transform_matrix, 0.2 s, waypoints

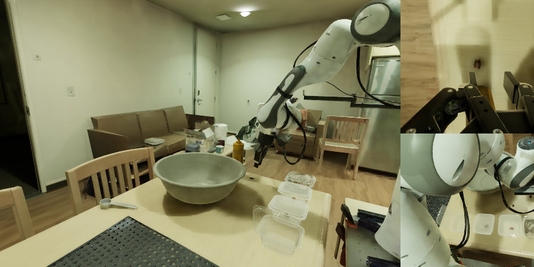R 509 -199 92, 20 0 -98, 1 100 0, 38. Camera 229 747 463, 54 -81 -23, -83 -56 2
matrix: -0.980 0.006 0.200 0.509 0.005 1.000 -0.004 -0.199 -0.200 -0.003 -0.980 0.092; gripper: 0.038

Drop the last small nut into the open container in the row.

matrix: -0.978 0.000 0.210 0.523 -0.001 1.000 -0.002 -0.207 -0.210 -0.002 -0.978 0.076; gripper: 0.039
